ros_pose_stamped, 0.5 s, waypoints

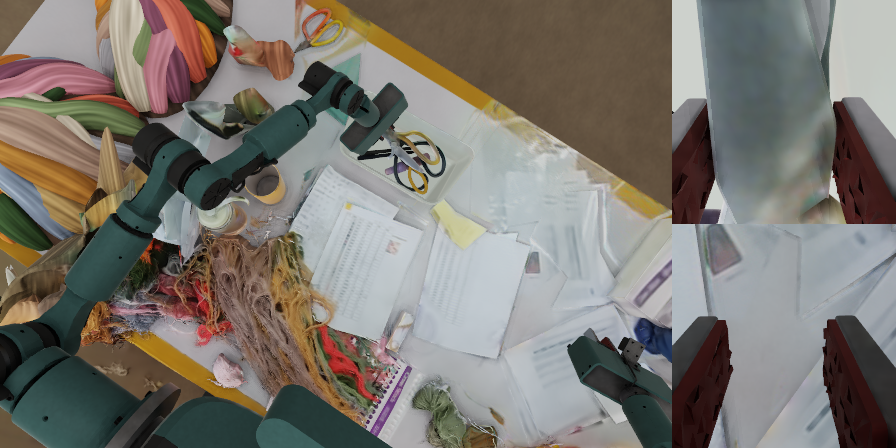R 480 -384 229, 49 4 -87, 7 -100 0, 24. L 663 172 64, 29 -20 -94, 92 -20 33, 27. Camera 330 95 972, 9 6 -99, 54 -84 0
right_pose: {position: {x: 0.4804, y: -0.3839, z: 0.2290}, orientation: {x: -0.967, y: -0.035, z: -0.253, w: 0.010}}
right_gripper: {position: 0.0238}
left_pose: {position: {x: 0.6629, y: 0.1722, z: 0.0644}, orientation: {x: 0.772, y: 0.610, z: 0.052, w: 0.170}}
left_gripper: {position: 0.0268}

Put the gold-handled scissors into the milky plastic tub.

right_gripper: {position: 0.0220}
left_pose: {position: {x: 0.6632, y: 0.1701, z: 0.0608}, orientation: {x: 0.773, y: 0.609, z: 0.051, w: 0.172}}
left_gripper: {position: 0.0422}
